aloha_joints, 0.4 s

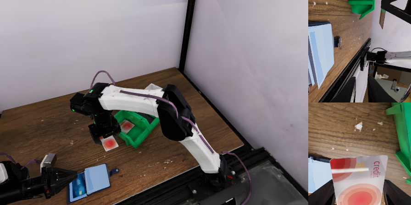R joints 48 127 117 -76 -2 37, 294 31 115, 2 7 -100, 19 -98 -6, 53. L joints 8 97 38 -56 74 24, 202 173 103, 3 -96 -27, 3 -27 96, 12. Camera -117 0 707, 64 -27 -72, -39 -92 0
[0.141, 1.688, 0.667, -0.980, 1.291, 0.419, 0.14, 0.844, 2.212, 2.036, -1.325, -0.035, 0.649, 0.60]

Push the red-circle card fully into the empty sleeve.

[0.141, 1.688, 0.667, -0.980, 1.291, 0.419, 0.14, 0.943, 2.263, 2.066, -1.314, -0.054, 0.871, 0.57]
